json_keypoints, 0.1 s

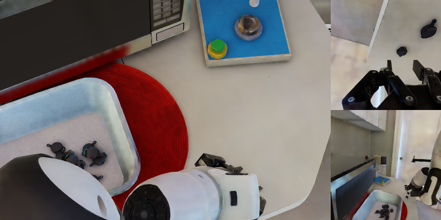R 439 -152 45, 24 -59 -77, 92 39 -1, 46. Camera 162 90 954, 45 -14 -88, -31 -95 0
{"arm": {"points": [410.9, -80.4, 137.0, 409.1, -164.5, 45.3, 469.8, -139.0, 44.4]}}

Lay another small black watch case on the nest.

{"arm": {"points": [419.2, -87.7, 120.5, 417.9, -172.1, 29.0, 478.6, -146.7, 28.5]}}
